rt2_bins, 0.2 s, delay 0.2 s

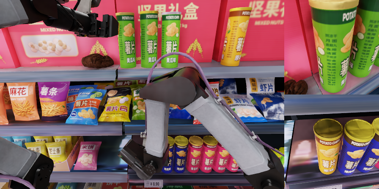R 281 -18 -65, 91 -15 -40, -14 -99 6, 93. L 328 139 426, 85 -49 -21, -50 -87 0, 92. Camera -238 -4 427, 92 4 -40, 3 -100 -3

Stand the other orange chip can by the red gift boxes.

0 138 140 107 127 125 120 0 128 128 128 128 128 128 0
